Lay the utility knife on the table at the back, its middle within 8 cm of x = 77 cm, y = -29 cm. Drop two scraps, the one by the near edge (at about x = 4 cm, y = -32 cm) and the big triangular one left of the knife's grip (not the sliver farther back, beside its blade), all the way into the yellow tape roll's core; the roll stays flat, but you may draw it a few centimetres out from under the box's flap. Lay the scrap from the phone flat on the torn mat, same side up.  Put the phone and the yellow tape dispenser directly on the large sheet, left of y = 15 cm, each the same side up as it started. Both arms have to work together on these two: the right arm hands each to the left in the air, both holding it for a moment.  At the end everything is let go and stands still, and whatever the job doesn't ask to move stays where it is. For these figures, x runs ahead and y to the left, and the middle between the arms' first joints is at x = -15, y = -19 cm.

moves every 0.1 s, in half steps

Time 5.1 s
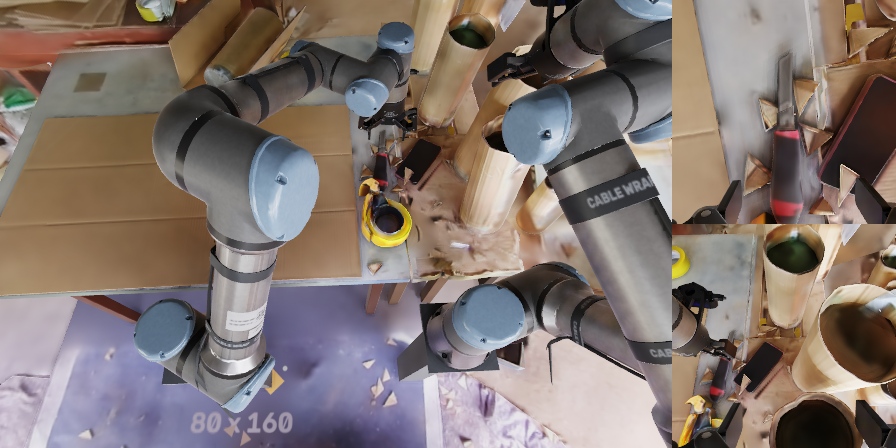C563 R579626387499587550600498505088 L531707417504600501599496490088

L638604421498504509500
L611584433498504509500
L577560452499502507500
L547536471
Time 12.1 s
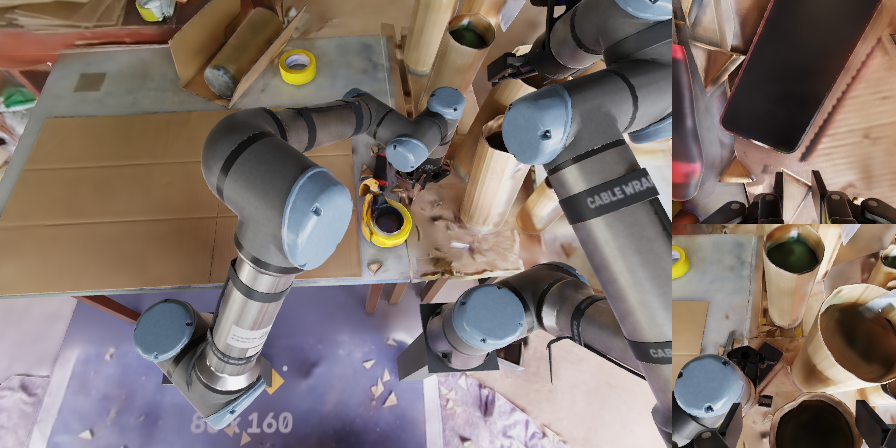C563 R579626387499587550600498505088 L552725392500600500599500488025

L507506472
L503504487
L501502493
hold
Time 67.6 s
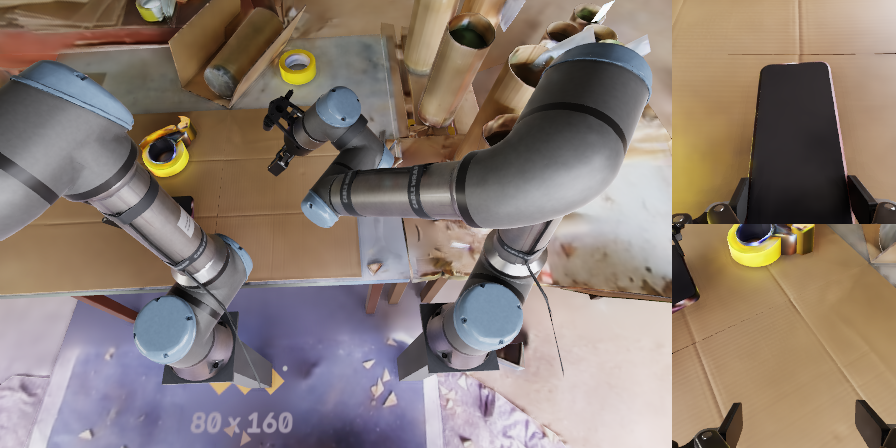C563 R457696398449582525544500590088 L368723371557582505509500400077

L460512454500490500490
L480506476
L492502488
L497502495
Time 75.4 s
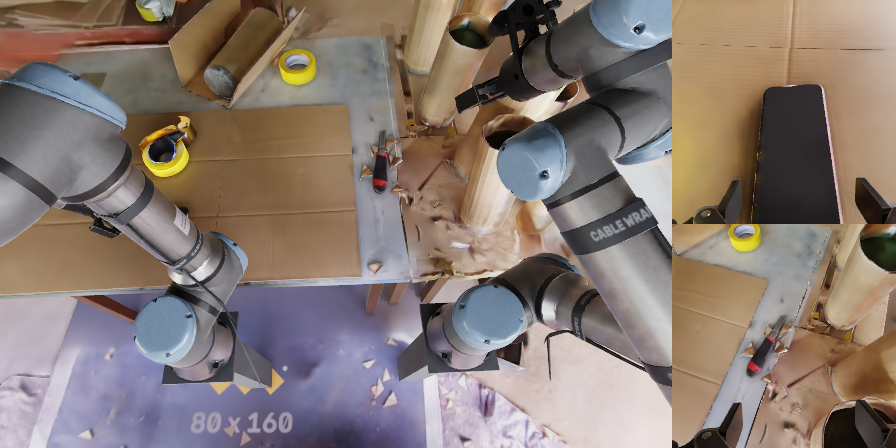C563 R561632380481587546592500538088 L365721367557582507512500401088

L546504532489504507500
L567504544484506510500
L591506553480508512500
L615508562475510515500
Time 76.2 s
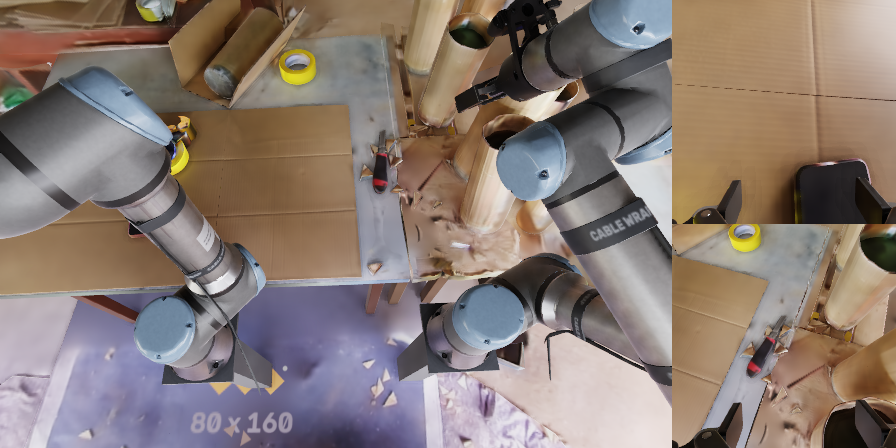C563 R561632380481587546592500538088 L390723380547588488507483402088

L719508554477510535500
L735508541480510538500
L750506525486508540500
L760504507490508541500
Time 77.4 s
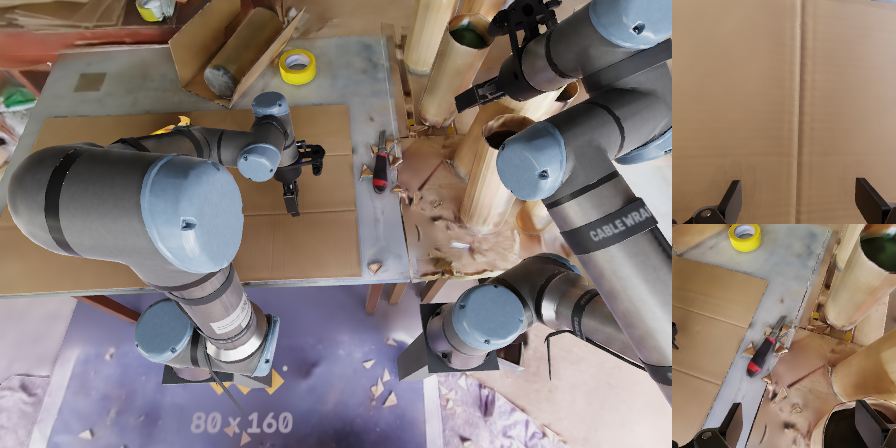C563 R561632380481587546592500538088 L470724376507598480509479403088

L696492385519500518500
L698490367521500515500
L689488355522500510500
L674488348522498508500
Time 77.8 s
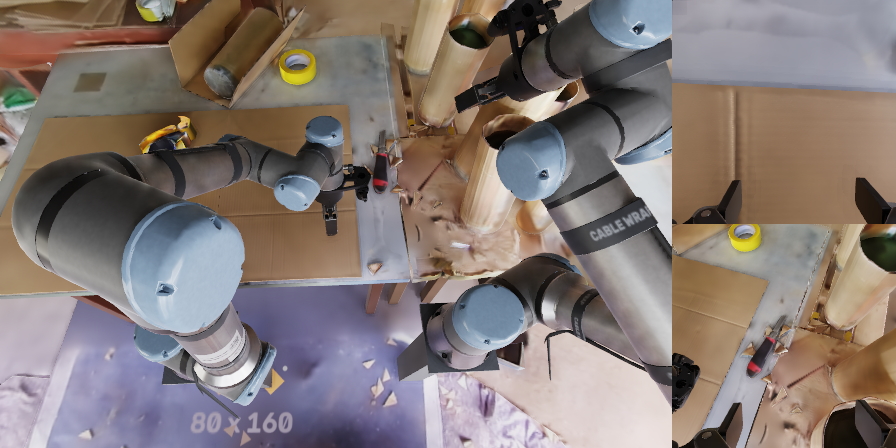C563 R561632380481587546592500538088 L493723361500599488510488401088

L655488350520498504500
L634488356519498502500
L613488367516498500500
L592490384514498499500
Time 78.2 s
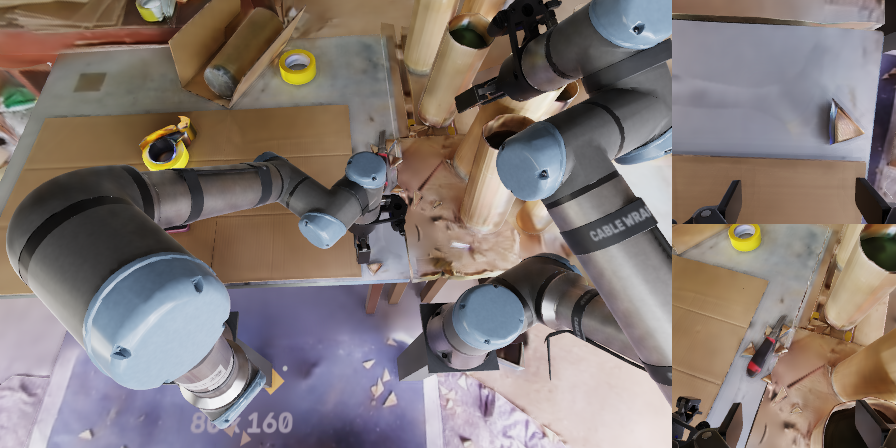C563 R561632380481587546592500538088 L510722344499600495511496401088

L570490404511498499500
L548492431510500498500
L531494455507500498500
L517496475
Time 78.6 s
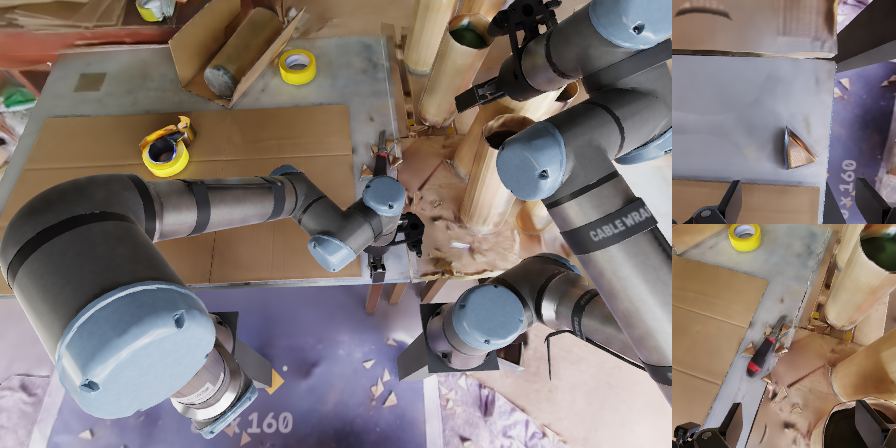C563 R561632380481587546592500538088 L517721335499600499511499401088

L510498488
L504498495
hold
hold
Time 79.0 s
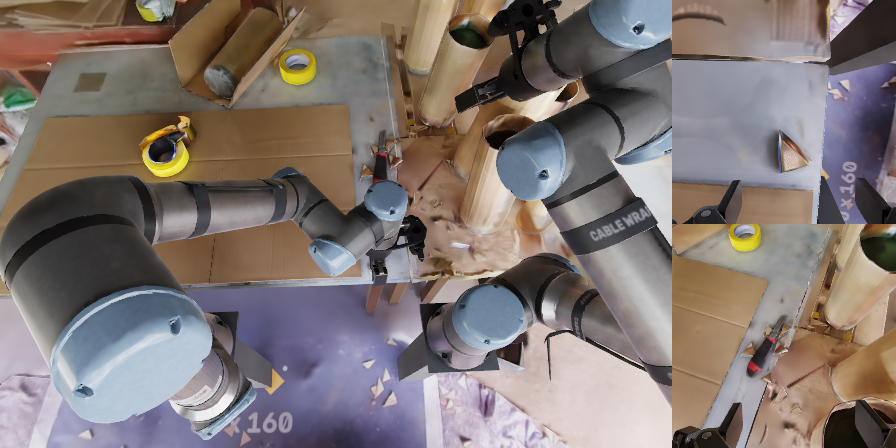C563 R561632380481587546592500538088 L518721334500600500511500401088

hold
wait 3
L502512501499496502484
L502522501499494502484
L502532501499492502470
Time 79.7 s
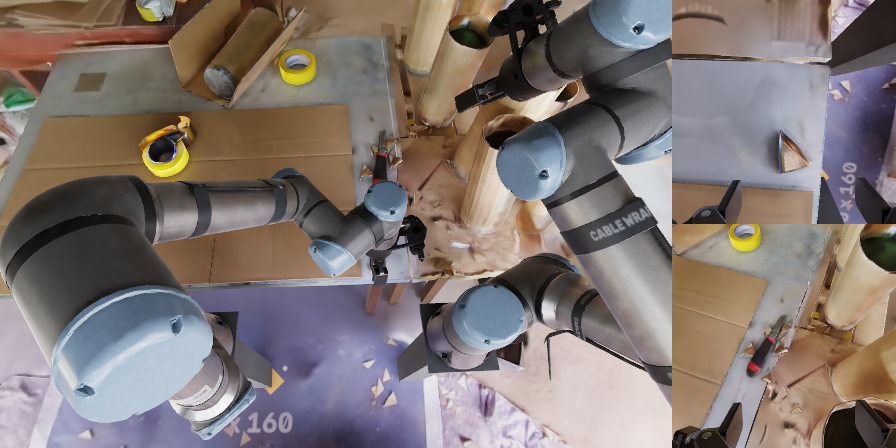C563 R561632380481587546592500538088 L518722334500600500512500401082

L503540503500490500470
L502544501500492500482
L502544501500496500486
L500536500
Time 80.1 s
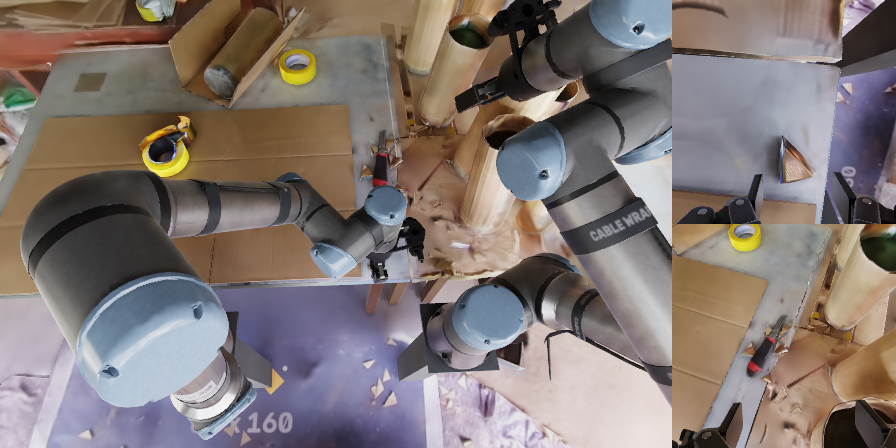C563 R561632380481587546592500538088 L518726334500600500515500401058

L500528500
L498522499
L498518499
L498516499
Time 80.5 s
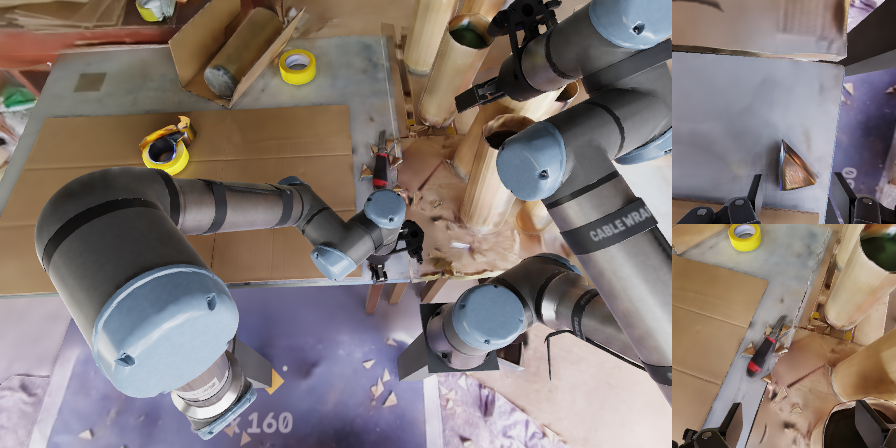C563 R561632380481587546592500538088 L518729334500600500515500401058

L500512500
L500510500
L500506500500500500460
L500504500500500500460
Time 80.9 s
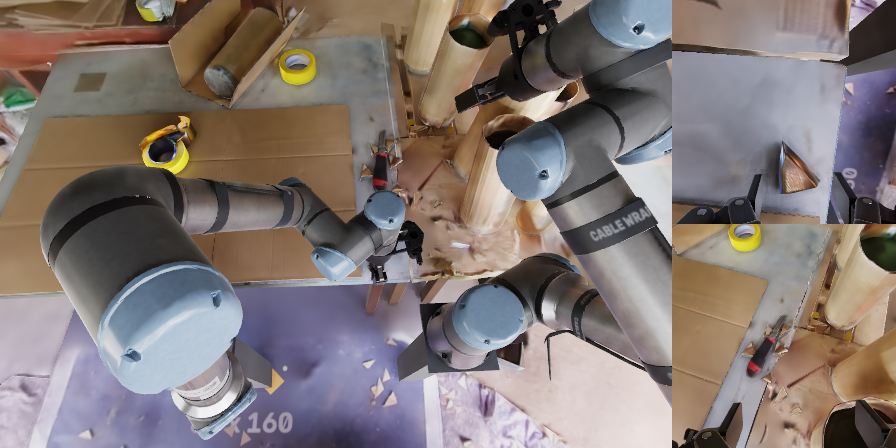C563 R561632380481587546592500538088 L518730334500600500515500401058

L500504500500500500460
hold
L498504499499500502460
L498502499499500502467
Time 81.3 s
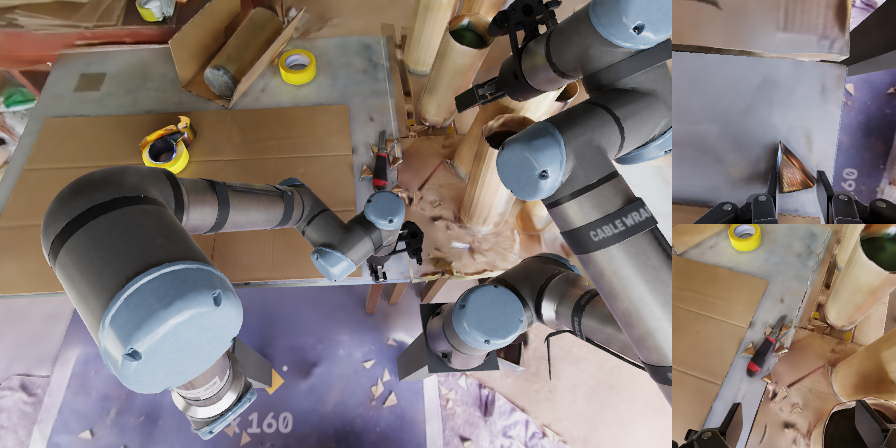C563 R561632380481587546592500538088 L518730334500600501515501401034

L498502499499500502467
L498502499499500502467
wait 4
L498490499
L498480499
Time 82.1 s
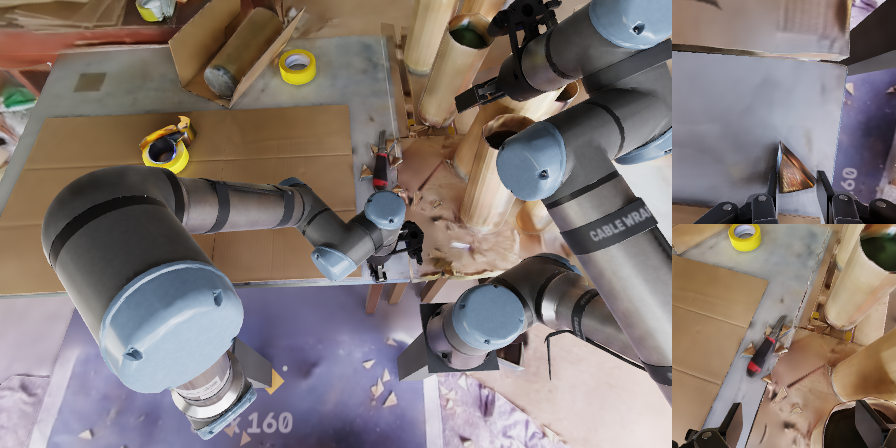C563 R561632380481587546592500538088 L518730334500600500515500401034

L498468499
L500458500
L502452501
L502450501
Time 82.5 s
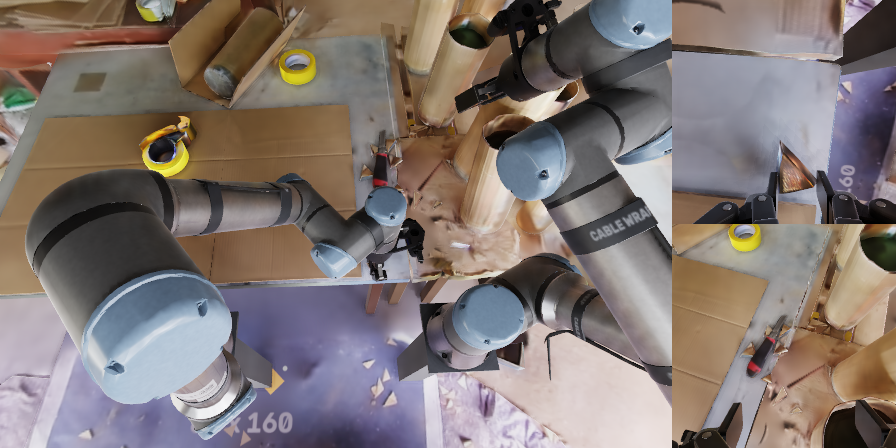C563 R561632380481587546592500538088 L518726334499600500515500401034

L502462501
L502472501
L502482501
L502490501
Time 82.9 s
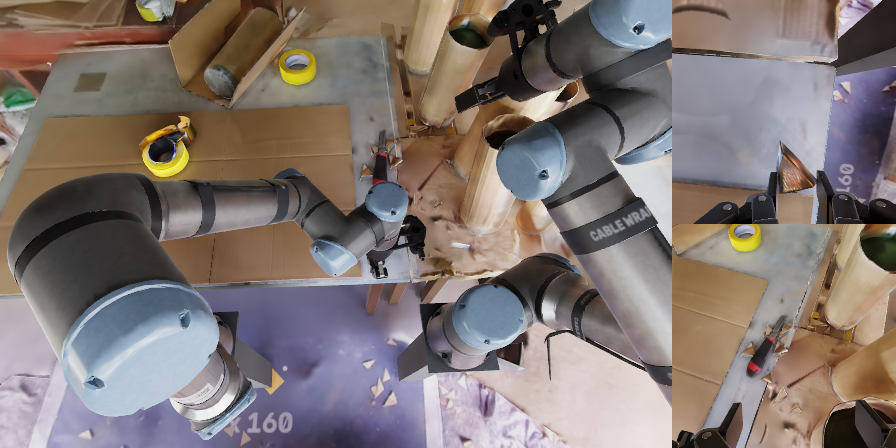C563 R561632380481587546592500538088 L518723334499600500515500401034

L502494501
L502496501
L502496501
hold
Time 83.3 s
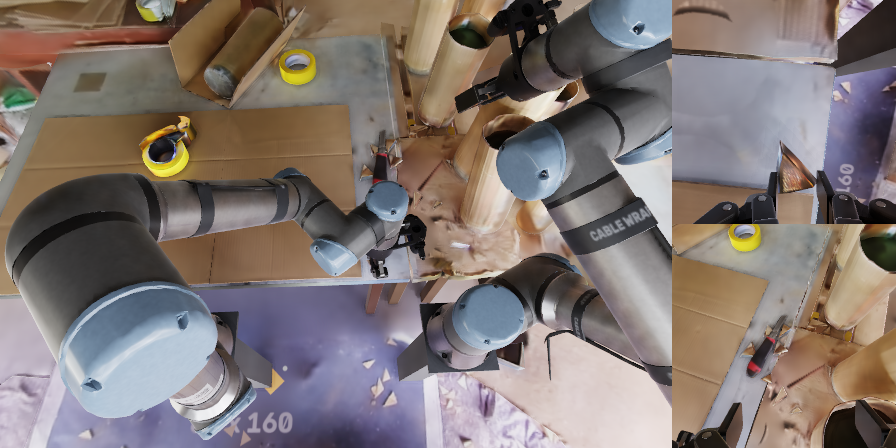C563 R561632380481587546592500538088 L518722334499600500515500401034

hold
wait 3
L502500507500496500490
L512496530501490498490
L522490564504480498490
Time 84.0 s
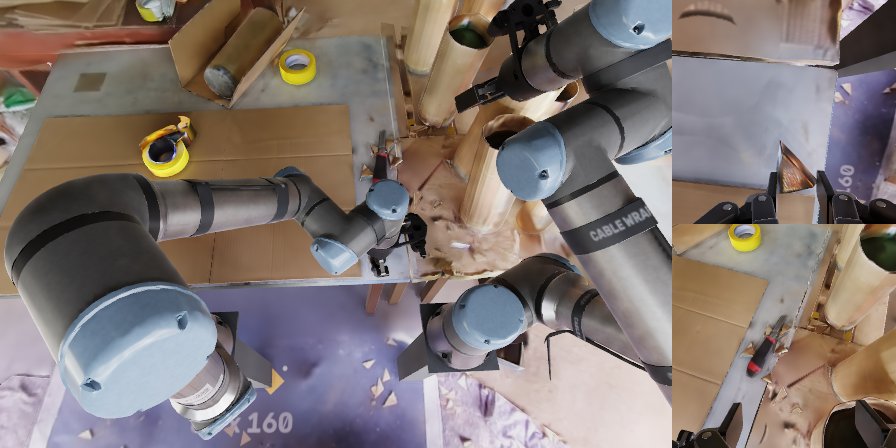C563 R561632380481587546592500538088 L519721335500600500517500401034

L534484610506466499490
L545476660510452500490
L550470708513438500490
L550466754517426498490
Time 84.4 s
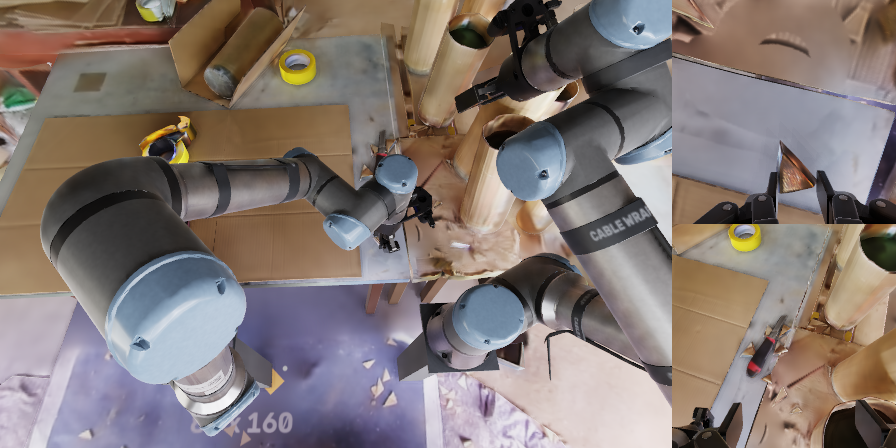C563 R561632380481587546592500538088 L524719352500600504534504406034

L535474708514440499490
L528472739515432497490
L514472769515424497490
L508480720513438497490
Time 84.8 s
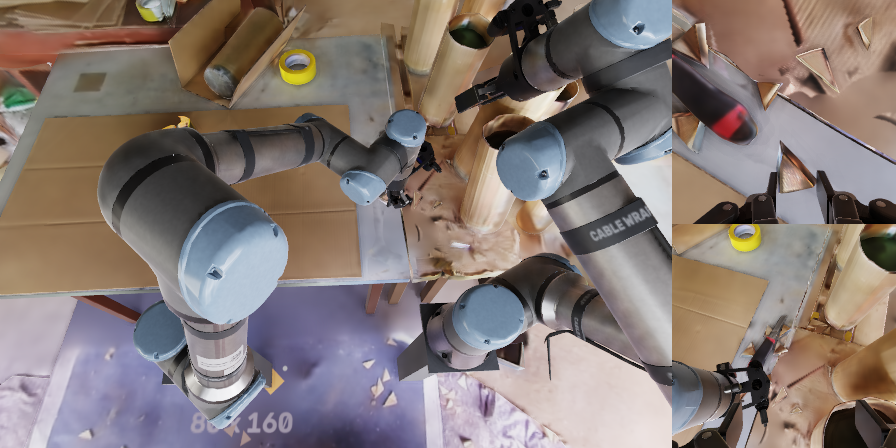C563 R561632380481587546592500538088 L528715381499599511559509420034

L495478758515426497490
L474480790519416495490
L474484736515432497490
L450486771519420495490
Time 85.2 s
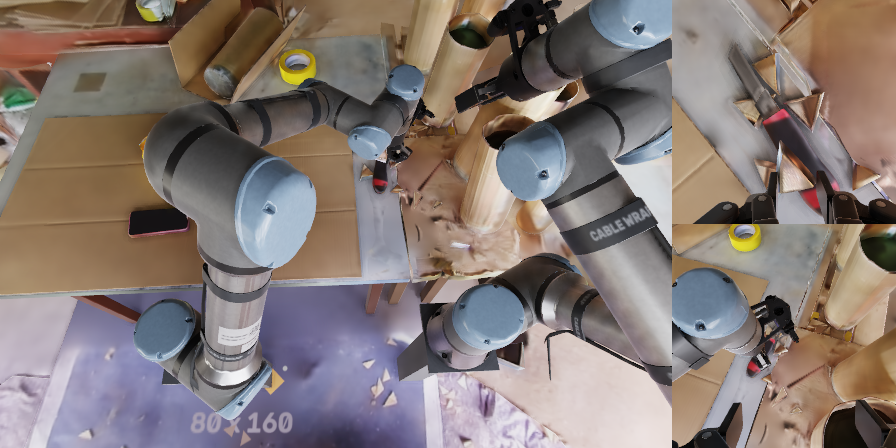C563 R561632380481587546592500538088 L527712412496599517581513443034

L457492699514440496490
L434492737518428494490
L406494769521418494490
L418496722517432495490
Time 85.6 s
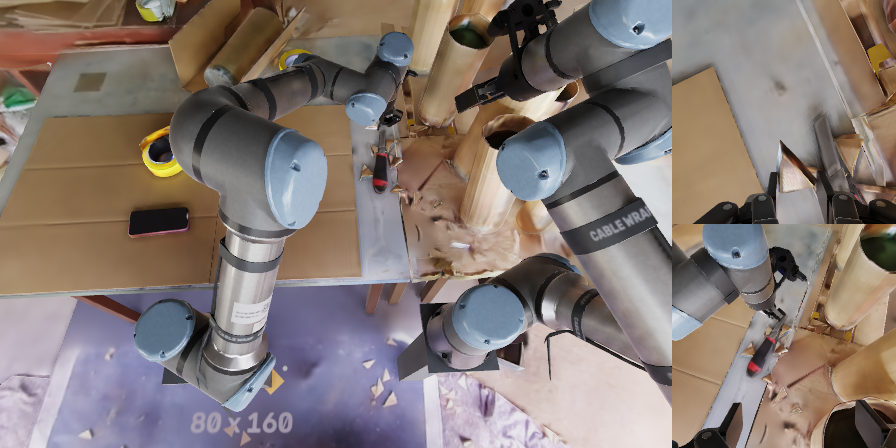C563 R561632380481587546592500538088 L520710441493597523594514470034

L391498746519422492490
L365500756522416492490
L386502701518432494490
L362506712521426494490
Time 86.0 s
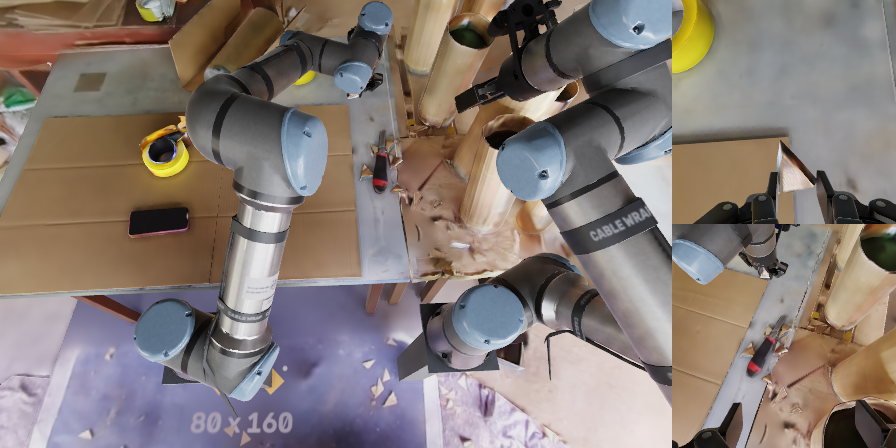C563 R561632380481587546592500538088 L506709469487595527599512503034

L344508708522424492490
L374508663518440494490
L357510664518436494490
L350512654518436494490
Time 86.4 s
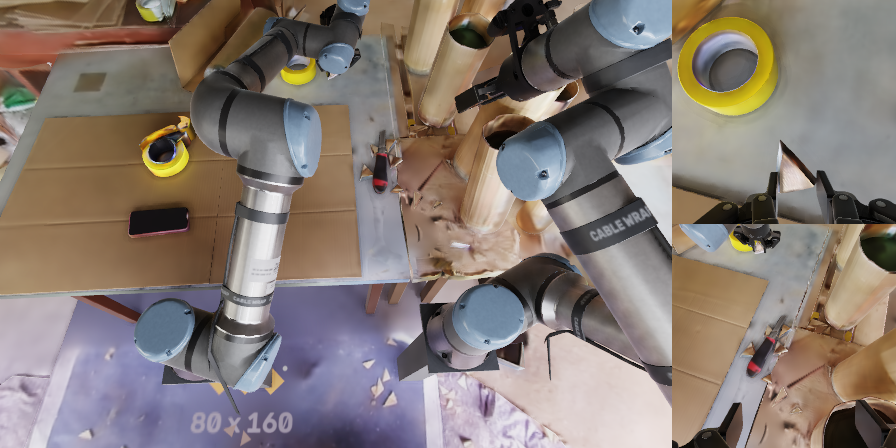C563 R561632380481587546592500538088 L490710491482593531595508531034

L344514649519436492490
L345514634518440494490
L365514610517450495490
L397512579513462497490
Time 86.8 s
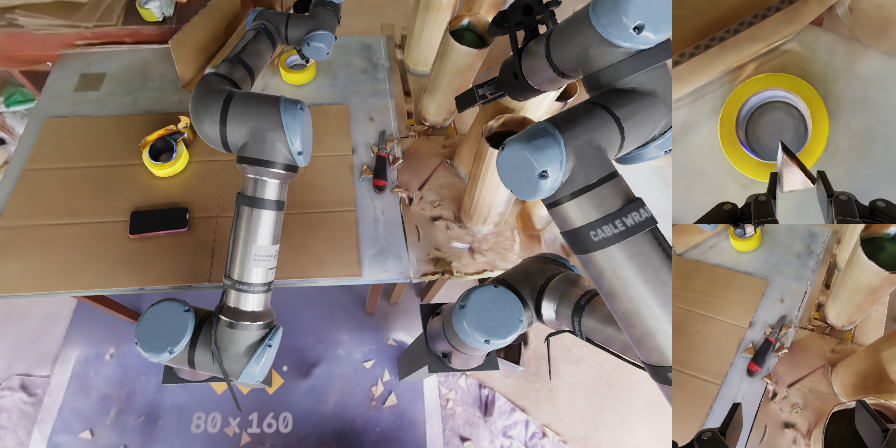C563 R561632380481587546592500538088 L472710508476591533584502553034

L431512550507476498490
L460510527504486498490
L479508514501492498490
L489508507
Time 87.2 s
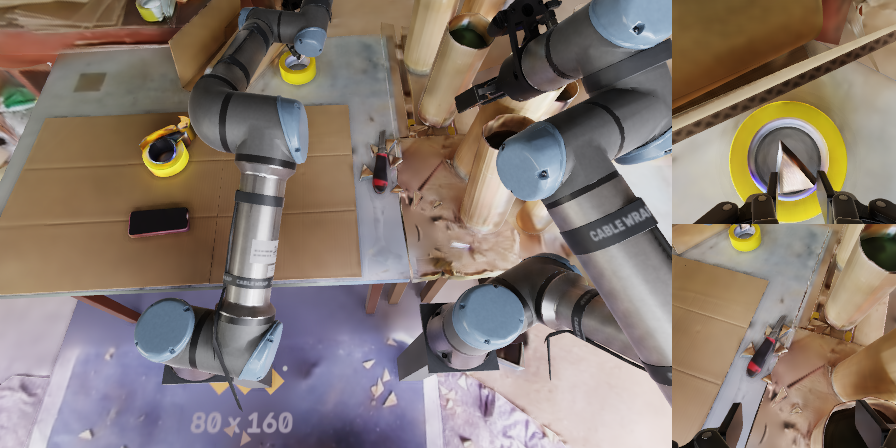C563 R561632380481587546592500538088 L466711512475591534580500560034

L495508503
L497508500
L498506499
L500504500
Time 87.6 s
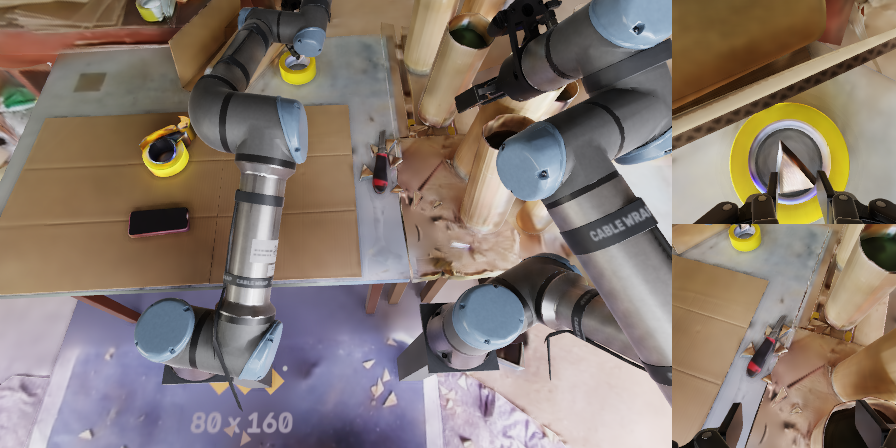C563 R561632380481587546592500538088 L466711513474591533579500561034

hold
hold
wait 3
L497508503
L496518505
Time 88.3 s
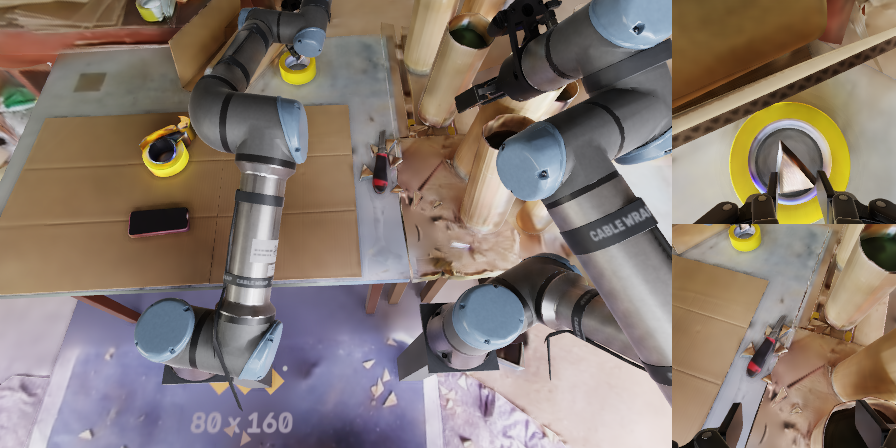C563 R561632380481587546592500538088 L466712513474591533579500561034

L495520506
L491524508
L491526508
L492526509
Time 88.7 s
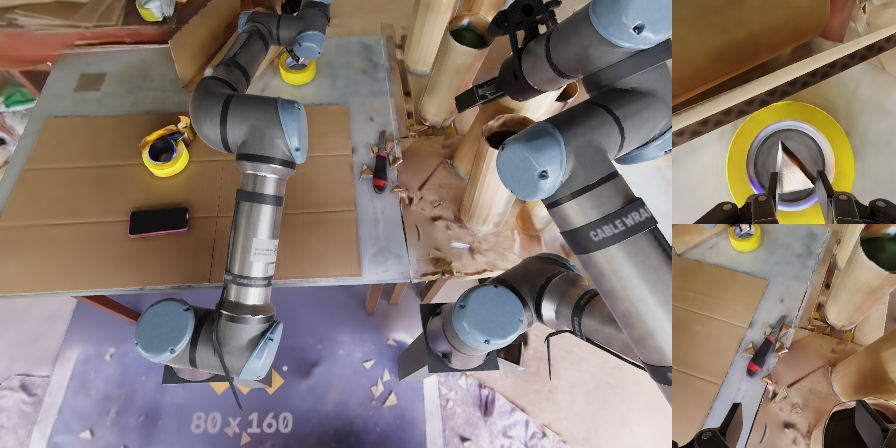C563 R561632380481587546592500538088 L465715513474591533579500561034

L494522508
L494518508
L494516508
L495512506502500501522
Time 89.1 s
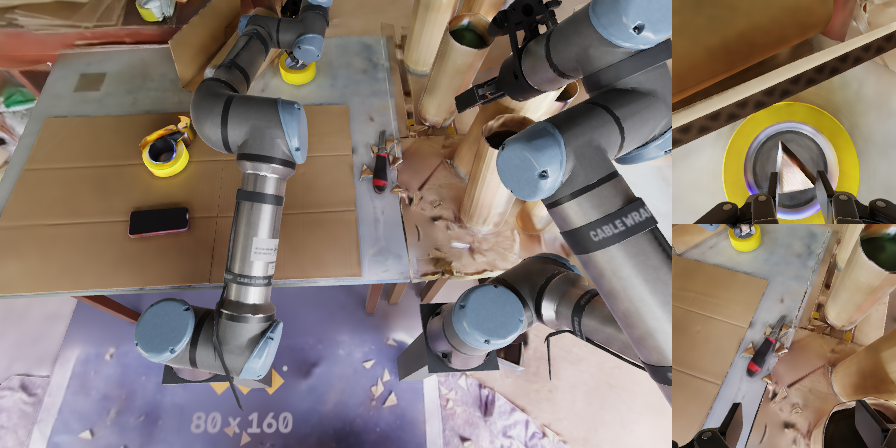C563 R561632380481587546592500538088 L464717514474591533580500561034

L496508505502500501522
L497504503500500500522
L499502502500500500522
L499502502500500500521
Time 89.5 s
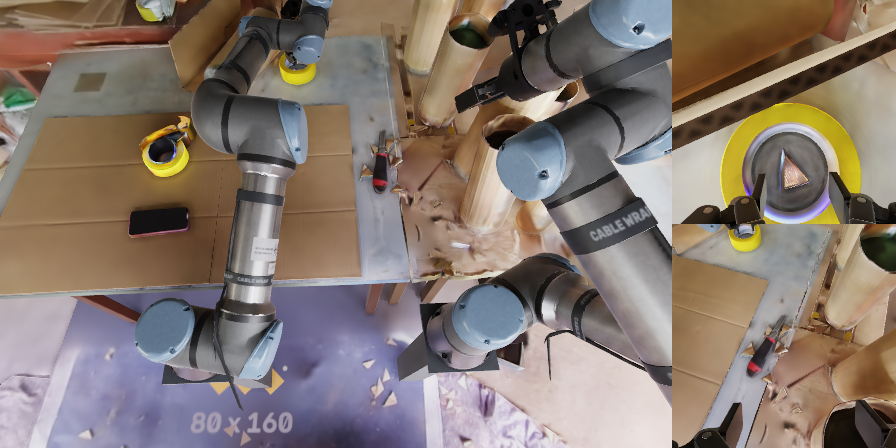C563 R561632380481587546592500538088 L464718515474591533580500561054

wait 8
L504488495
L506478492
L509468486
L511458483
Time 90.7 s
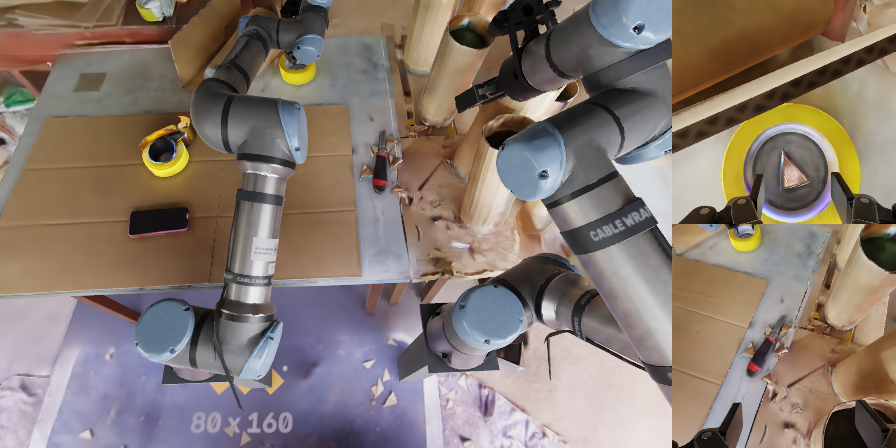C563 R561632380481587546592500538088 L464717514474591533580500561056

L510464488
L508474491
L505482494
L504488495
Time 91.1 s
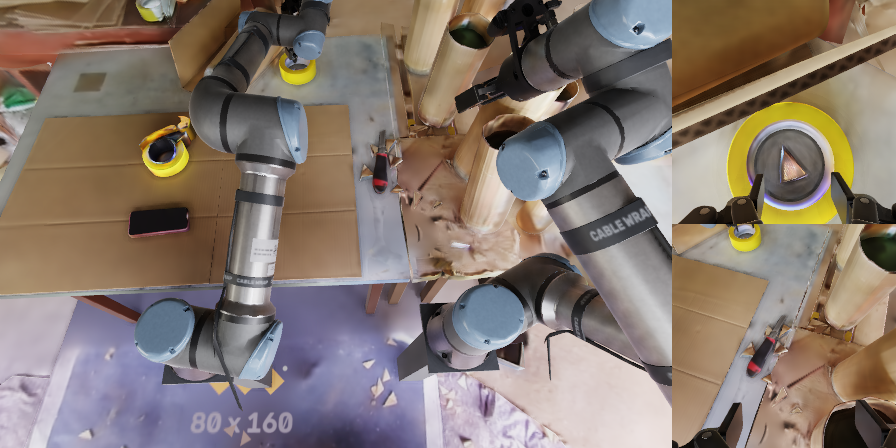C563 R561632380481587546592500538088 L465714513475591533580500561056

L503492497
L501494496
L500496497
hold
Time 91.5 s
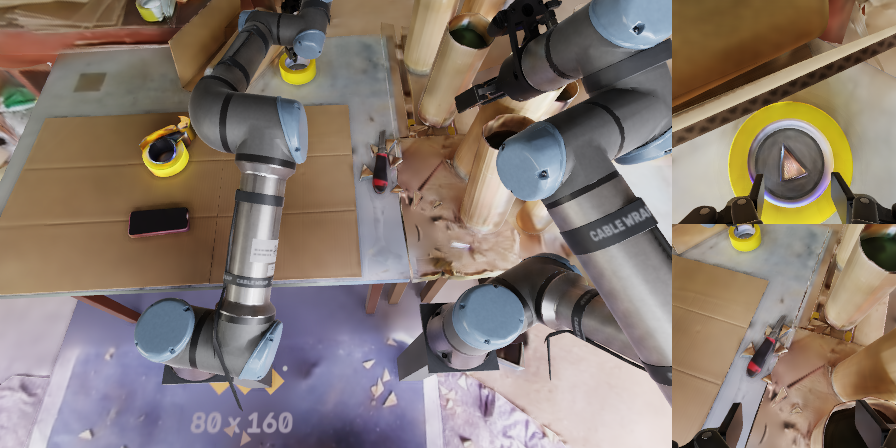C563 R561632380481587546592500538088 L465713513474591533580500561056

hold
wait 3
L509500495500502500500
L536500475498508499500
L575500445494516498500
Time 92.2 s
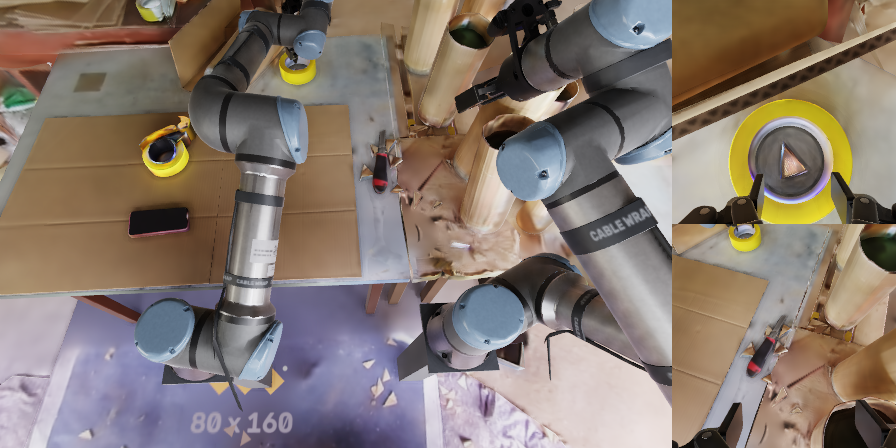C563 R561632380481587546592500538088 L467713512475591533580500560056

L621500405493524497500
L663502359488534496500
L695504310485542493500
L658504340487536494500
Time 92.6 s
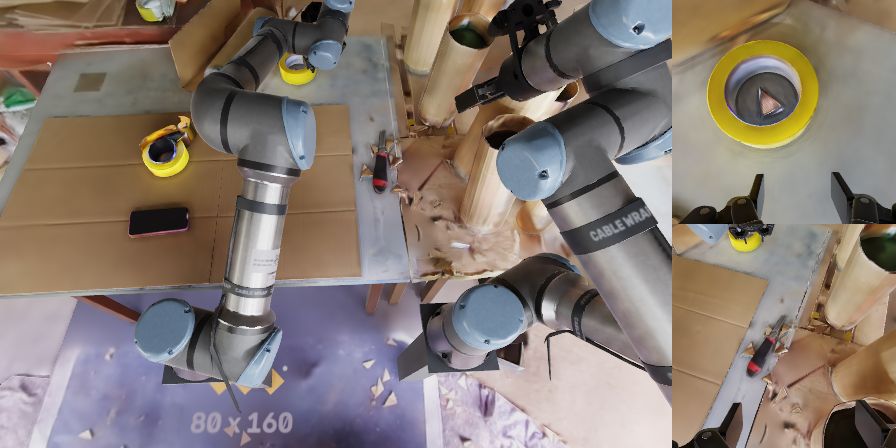C563 R561632380481587546592500538088 L484713497480593532587501550056

L667506303487540494500
L669510266484544495500
L634510305488536496500
L639512265485540496500
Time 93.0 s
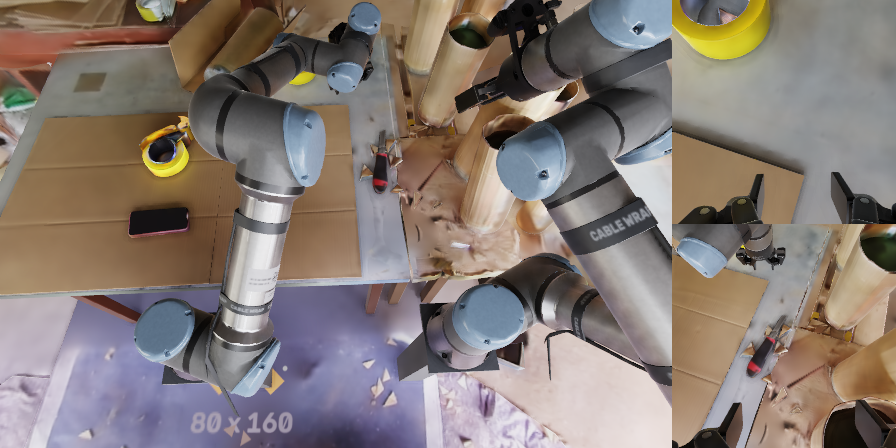C563 R561632380481587546592500538088 L503714473487595529594502534056

L598510322488530496500
L603514280485536496500
L601518245484540495500
L579516288487534497500
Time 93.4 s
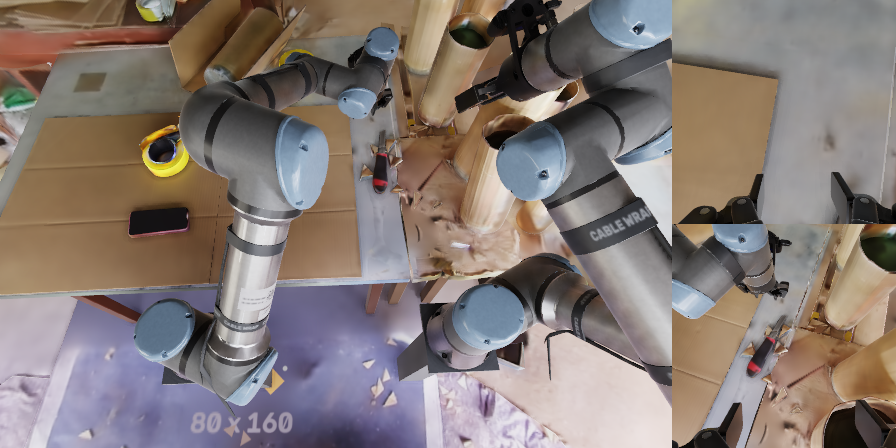C563 R561632380481587546592500538088 L516715447493597525598502520056

L572520262487536497500
L560522258487536497500
L549524254487536497500
L536522274488534496500
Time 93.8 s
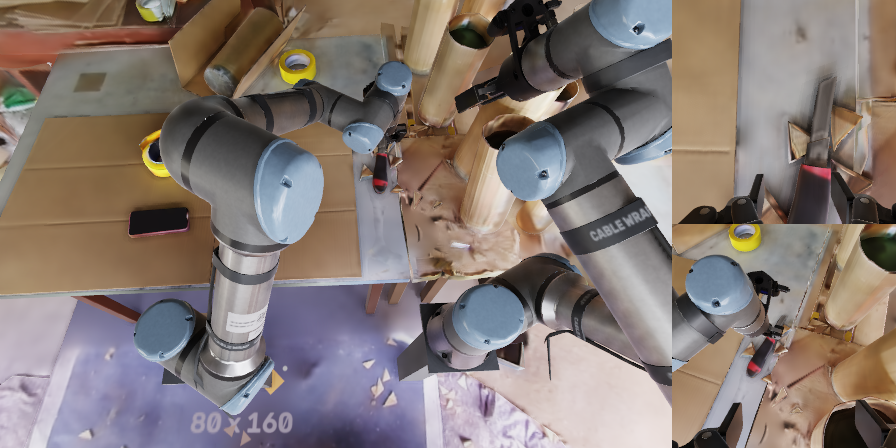C563 R561632380481587546592500538088 L524718419498598521600501505056

L522518323490526497500
L513512382494518498500
L507508431496510499500
L503504464498506499500
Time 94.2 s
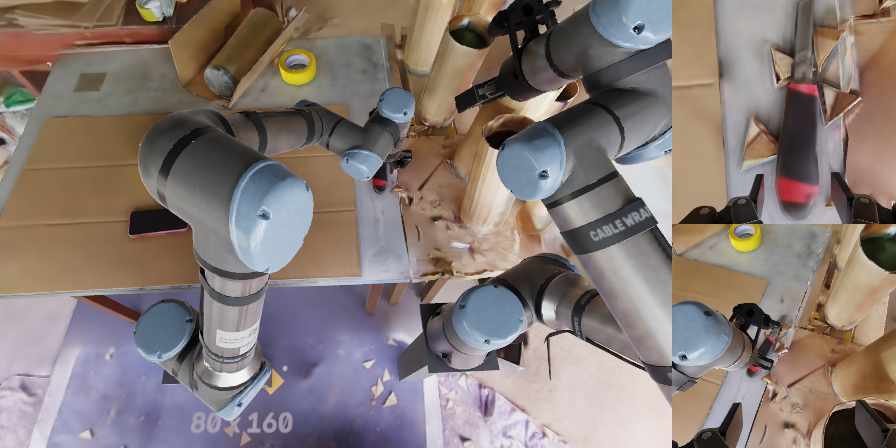C563 R561632380481587546592500538088 L526719402500598518600500497056

L501502483
L502502491
L501502496
hold
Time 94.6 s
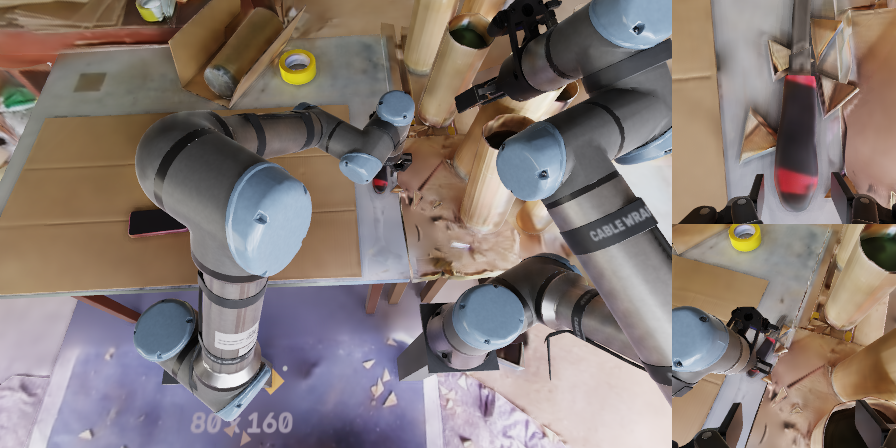C563 R561632380481587546592500538088 L526719400501598517600500496056

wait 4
L500510503
L502522501
L502534501
L500544500
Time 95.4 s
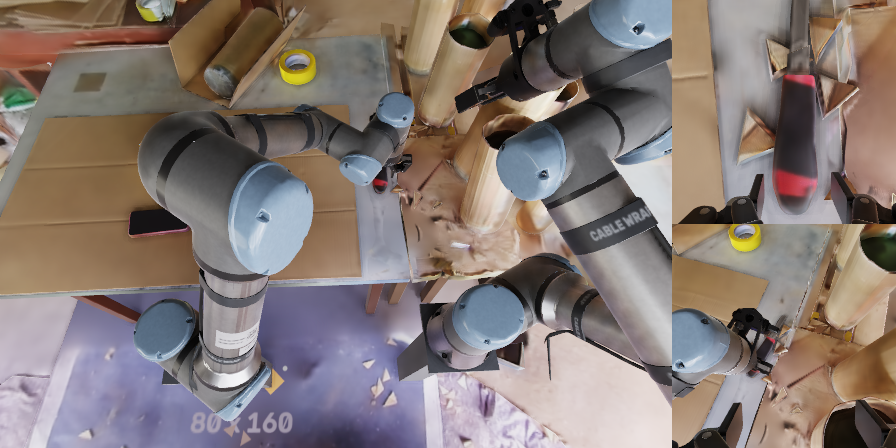C563 R561632380481587546592500538088 L526721400501598518600500496056

L498548499
L498548499
L498540499
L498534499
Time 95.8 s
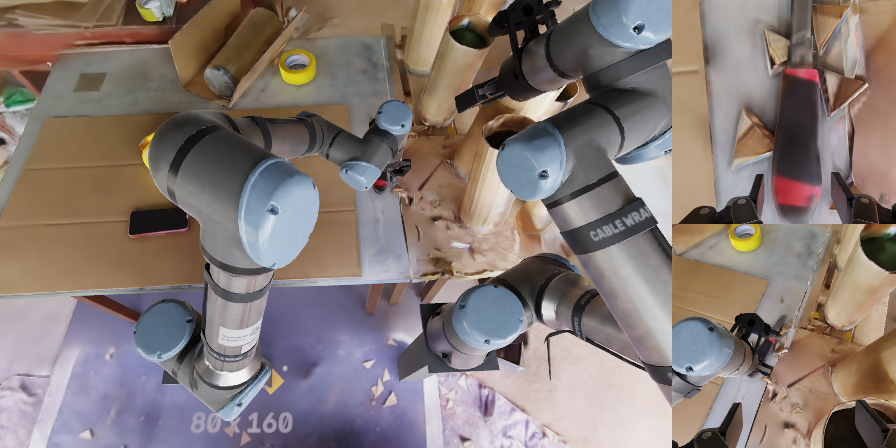C563 R561632380481587546592500538088 L526726400501598518600500496056

L498528499
L498524499
L500520500
L500516500499502502460
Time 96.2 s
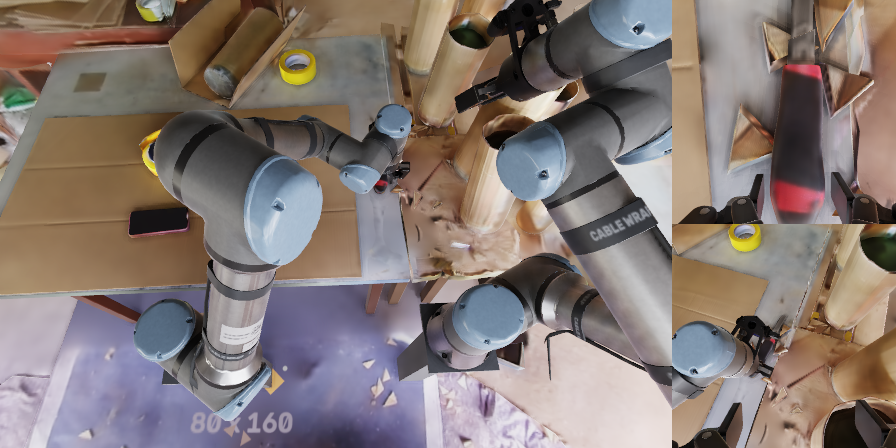C563 R561632380481587546592500538088 L526729400501598518600500496056

L500512500499502502460
L498508499499502502460
L500504500
L500502500500500500460
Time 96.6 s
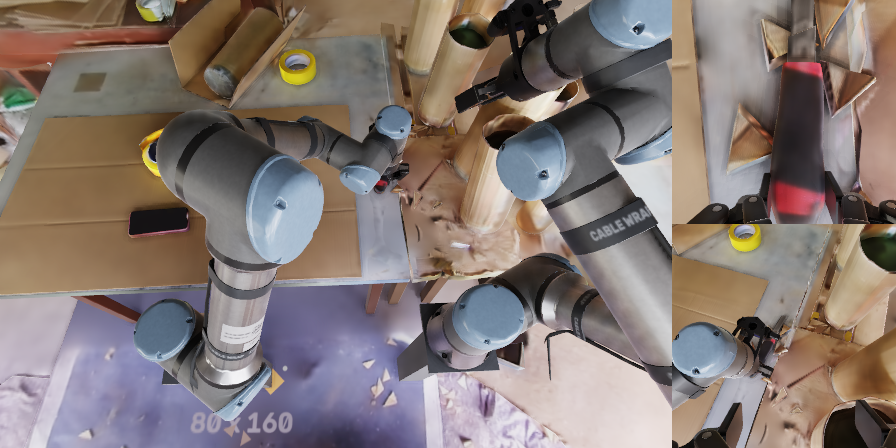C563 R561632380481587546592500538088 L526730400501598517600500495044

L500502500500500500460
L500502500500500500460
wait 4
L498492499
L498480499
L498468499
L498458499
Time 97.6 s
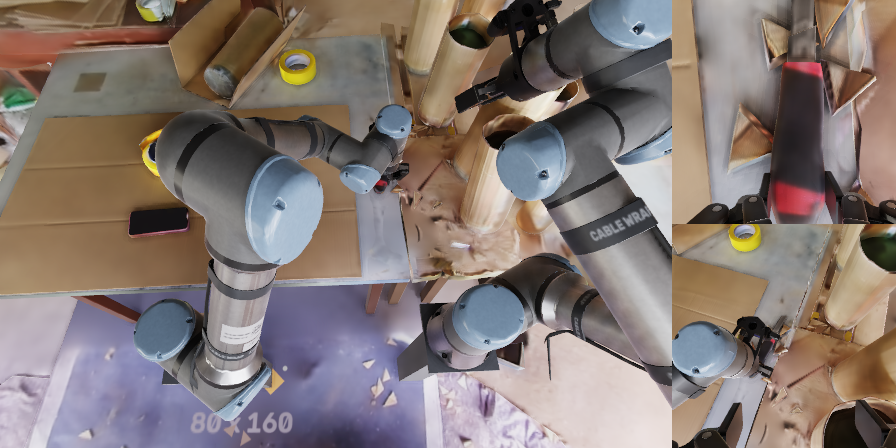C563 R561632380481587546592500538088 L526729400501599517600500495044

L502450501
L502448501
L502458501
L502468501
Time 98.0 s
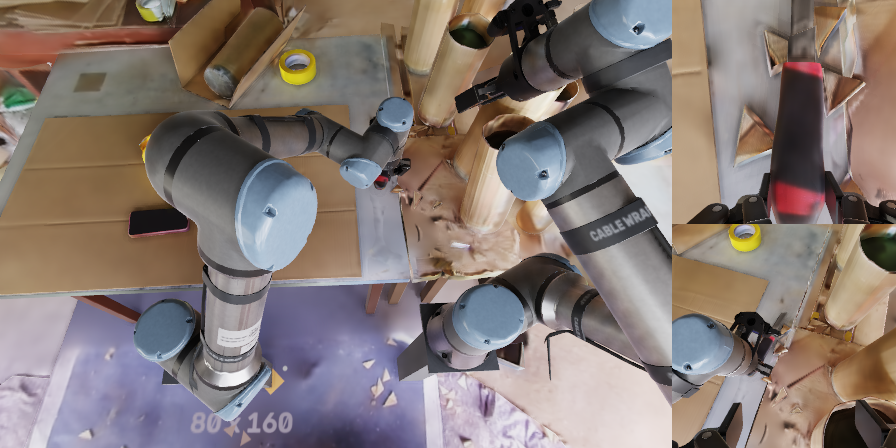C563 R561632380481587546592500538088 L526724400501599517600500495044

L502480501
L502486501
L500492500
L500496500
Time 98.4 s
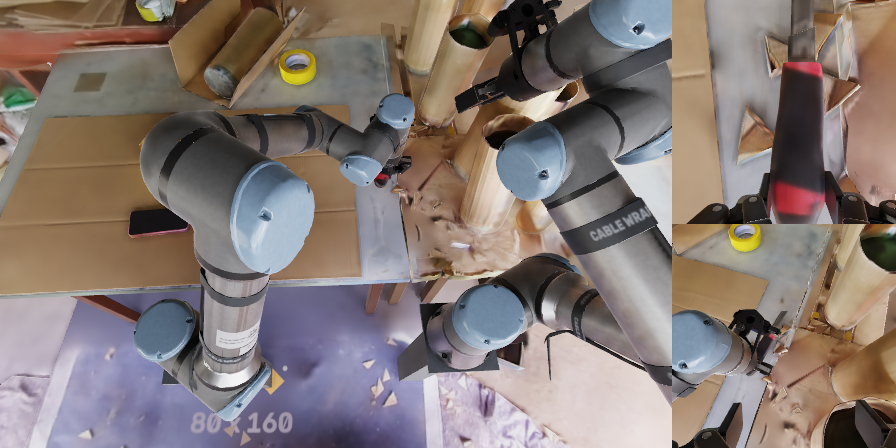C563 R561632380481587546592500538088 L526721400501599517600500495044

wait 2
L500504500
L500504500
L500504500
L498504499
L498504499
L498504499
hold
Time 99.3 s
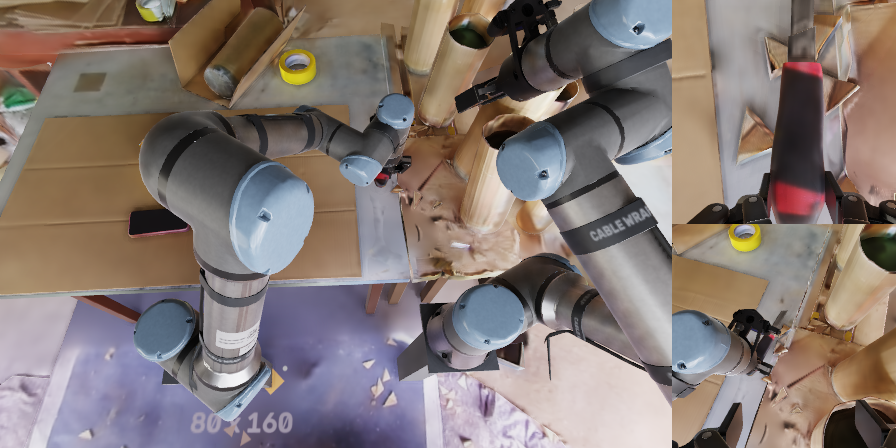C563 R561632380481587546592500538088 L526721400501598517600500495044

hold
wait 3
L501498508
L505498532
L508494566
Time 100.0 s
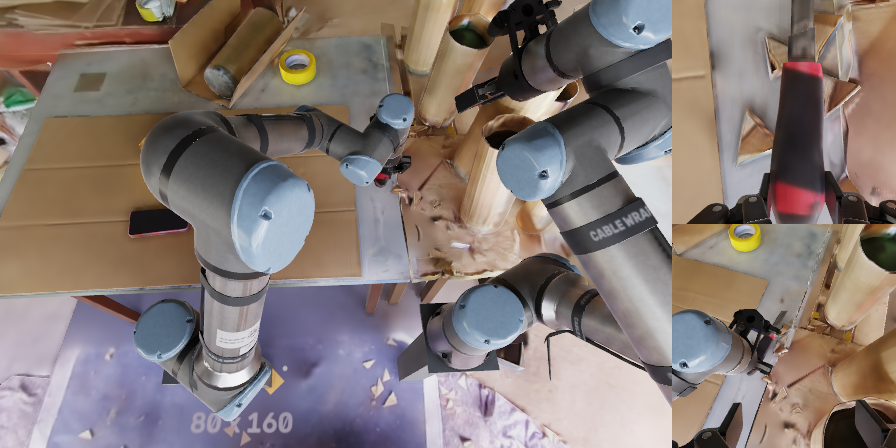C563 R561632380481587546592500538088 L526722401501599517600500495044

L513492611
L515490653500502500490
L512490692500504500490
L504492724500506500490
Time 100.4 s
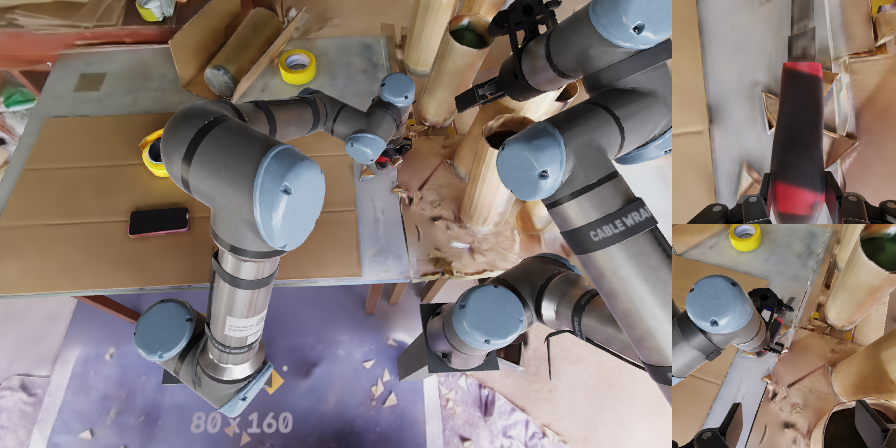C563 R561632380481587546592500538088 L528721417501599517600500494044

L491494747500506500490
L475498763498506499490
L476498704
L462502706500506500490
